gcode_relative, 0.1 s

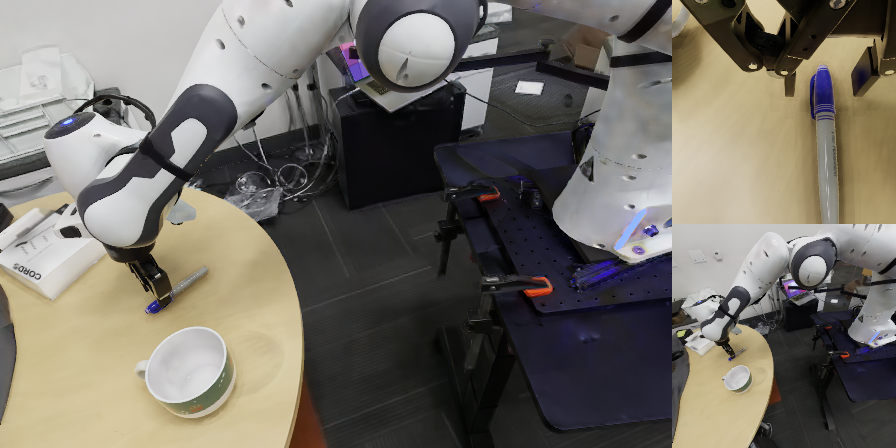R 773 -47 40, 5 6 -100, 68 -74 -1, 51. Camera 421 454 645, 1 -71 -70, -99 9 -11

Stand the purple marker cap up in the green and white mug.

G91 G1 X0.2 Y0.2 Z-3.0 A0.0 B0.0 C0.0 S49.7
